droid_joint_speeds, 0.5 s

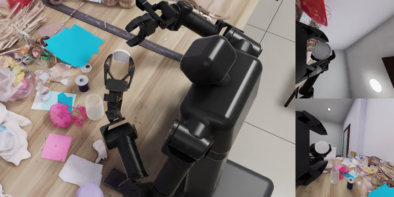R joints -20 -37 1 -113 -162 45 -43, 447 -94 333, 38 92 -6, 6 -9 -99, 94. L joints -16 30 -35 -112 48 -19 -31, 415 -15 337, 27 -77 58, -94 -33 0, 70. Camera -194 878 1675, 26 -48 -84, -88 -48 0

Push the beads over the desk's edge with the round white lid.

[-0.01, 0.11, 0.11, -0.09, -0.02, -0.16, 0.00, 0.00, 0.00, -0.07, 0.02, 0.04, 0.03, -0.07, -0.03, 0.38]
